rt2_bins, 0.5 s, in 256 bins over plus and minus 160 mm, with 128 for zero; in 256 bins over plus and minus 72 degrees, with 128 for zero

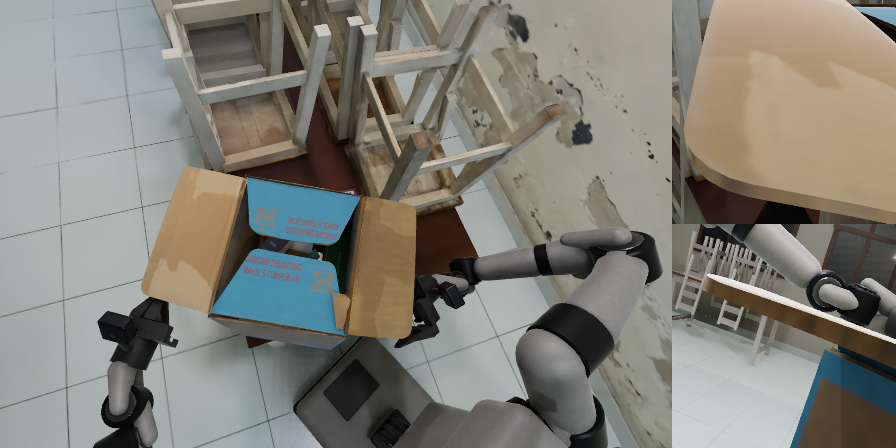R 288 -73 405, 10 96 27, 93 -19 32, 89. L 610 188 421, 54 -84 -9, -84 -54 2, 0. Base. Camera 346 98 1068, 22 -32 -92, -69 -72 9

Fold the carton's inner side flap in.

0 143 134 129 127 119 124 0 128 128 128 128 128 128 255 128 128 128
